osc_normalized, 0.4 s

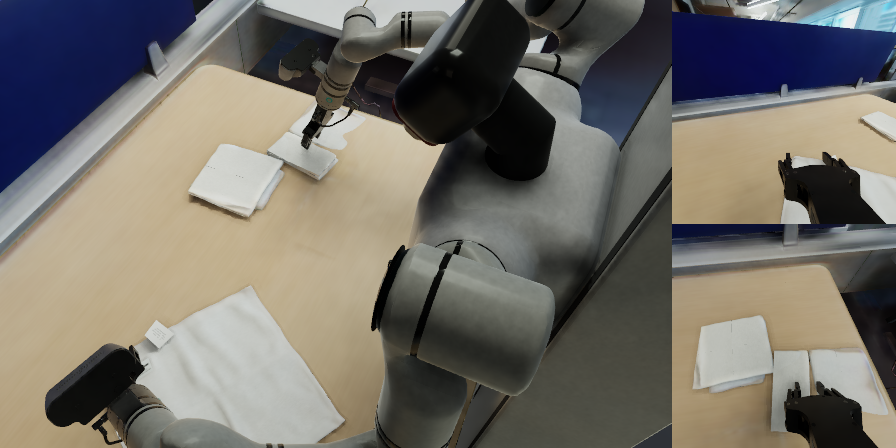R 427 -324 42, 34 -3 -94, -10 -100 0, 37. L 423 319 135, 79 -23 -57, -27 -96 1, 64. Camera -9 432 878, 27 -54 -80, -90 -44 0

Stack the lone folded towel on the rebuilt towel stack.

[-0.005, -0.002, -0.057, -0.001, 0.004, -0.003, -0.15, 0.000, 0.000, 0.000, 0.000, 0.000, 0.000, -1.00]
